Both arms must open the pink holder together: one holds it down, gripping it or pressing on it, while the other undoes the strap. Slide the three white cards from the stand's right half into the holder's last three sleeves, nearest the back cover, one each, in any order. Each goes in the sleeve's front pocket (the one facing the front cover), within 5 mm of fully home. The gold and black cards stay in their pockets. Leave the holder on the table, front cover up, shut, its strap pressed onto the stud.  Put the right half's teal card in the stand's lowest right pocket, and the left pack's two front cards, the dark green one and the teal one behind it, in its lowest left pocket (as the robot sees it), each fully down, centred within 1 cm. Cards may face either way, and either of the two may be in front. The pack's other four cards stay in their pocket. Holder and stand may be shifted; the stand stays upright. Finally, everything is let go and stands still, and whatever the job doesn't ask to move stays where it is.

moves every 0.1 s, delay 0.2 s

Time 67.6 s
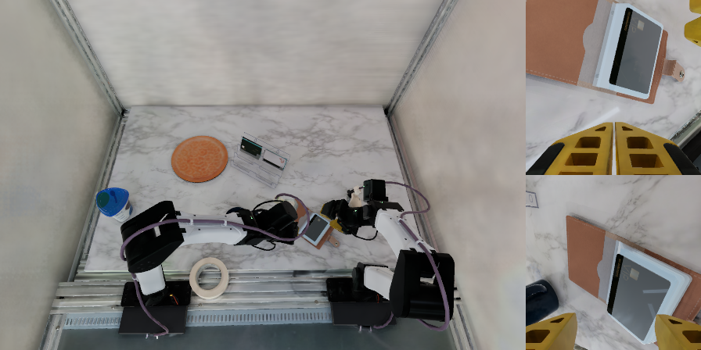C559 R558725345442577526569563466049 L532723335555580523581455464000

R503496486503492503500 L495520501494506514500
R500496490503493503500 L495519500494505512500
R497496492502494503500 L496520501494506513500
R496495495502495503500 L497521502493506515500
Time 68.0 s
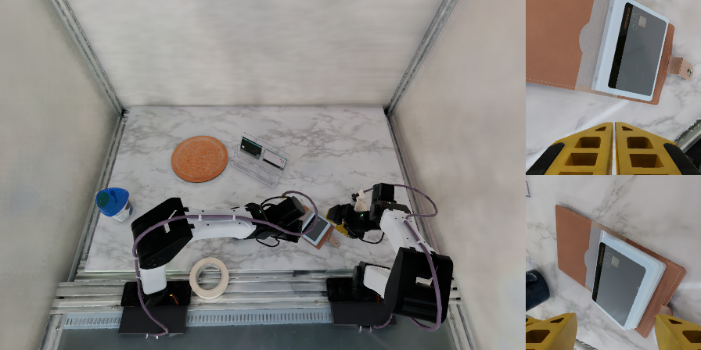C559 R561725342441577524571564470049 L534724335549585519583460461000

R496495497502497503500 L499521504492507517500
R497495498502497503500 L497521503492508517500
R497495499502498503500 L493521500493506515500
R497496499502498503500 L488521497493504512500
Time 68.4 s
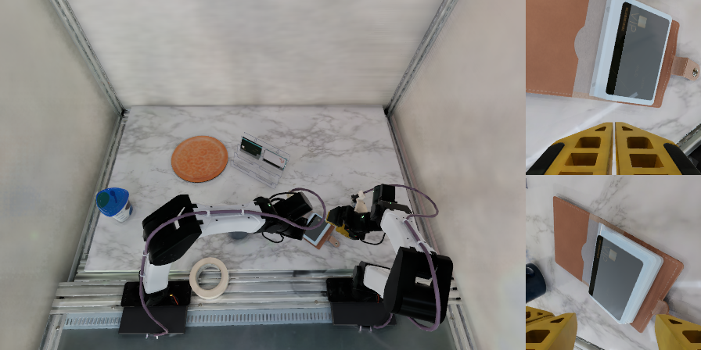C559 R561725341441577523572564472049 L536725337544589515584465458000

R498496500 L488521496494503510500
R499497500 L490519497494502508500
L493517498495502507500
L494517499495501506500
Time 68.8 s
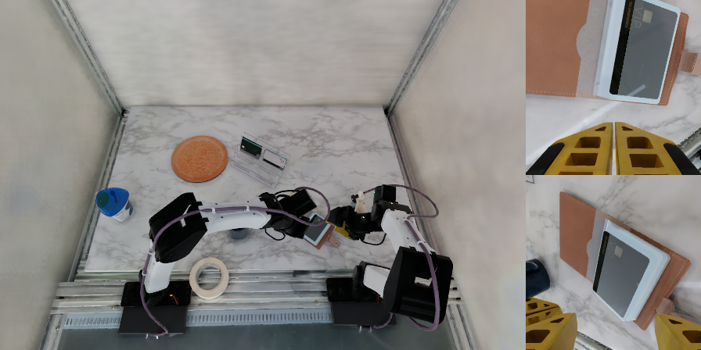C559 R560725341438575523570566474049 L535726337539591512584470456000

L494515499496501505500
L495509499497500503500
L499502499
hold
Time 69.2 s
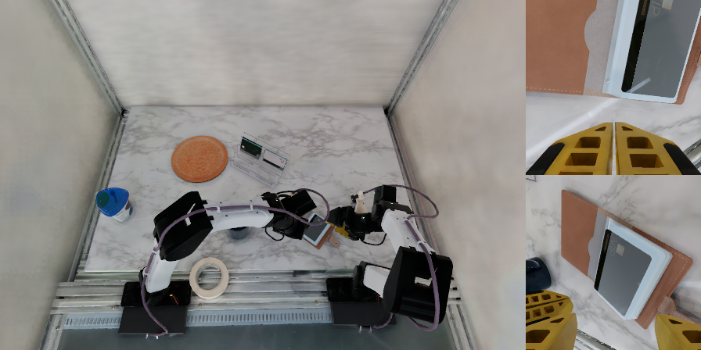C559 R560724340438575523570566474049 L534730337535593508586472456000

L502499501
hold
hold
hold
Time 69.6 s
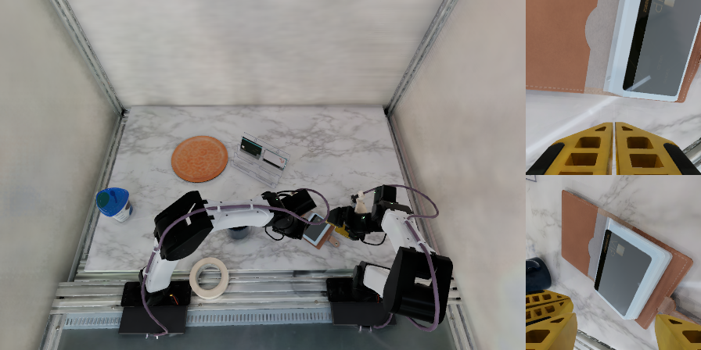C559 R560724340438575523570566474049 L534730337534594507586472456000

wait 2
R498500505500498500500 L505502506
R495500508500496500500 L510504512501499500500
R496500508500496500500 L513505516501498500500
R497500507 L513506517
R498500506 L511506515501498501500
R498500506 L510505514
